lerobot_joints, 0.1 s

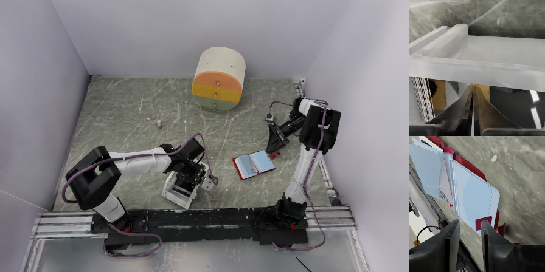R joints -17 134 94 -88 -39 -50, 289 -303 37, -27 74 -61, 21 -58 -79, 23. L joints -54 91 50 -28 14 66, 179 35 34, 0 -43 -90, -84 49 -24, 0. Camera -175 35 938, 51 -5 -86, -3 -100 4
{"right_j1.pos": -16.6, "right_j2.pos": 134.3, "right_j3.pos": 94.1, "right_j4.pos": -87.6, "right_j5.pos": -39.2, "right_j6.pos": -50.1, "right_grip.pos": 25, "left_j1.pos": -54.5, "left_j2.pos": 90.8, "left_j3.pos": 49.6, "left_j4.pos": -27.6, "left_j5.pos": 14.2, "left_j6.pos": 65.9, "left_grip.pos": 0}

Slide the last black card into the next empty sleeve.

{"right_j1.pos": -16.6, "right_j2.pos": 134.3, "right_j3.pos": 94.1, "right_j4.pos": -87.6, "right_j5.pos": -39.2, "right_j6.pos": -50.1, "right_grip.pos": 26, "left_j1.pos": -54.4, "left_j2.pos": 90.9, "left_j3.pos": 49.4, "left_j4.pos": -26.9, "left_j5.pos": 14.3, "left_j6.pos": 66.0, "left_grip.pos": 0}
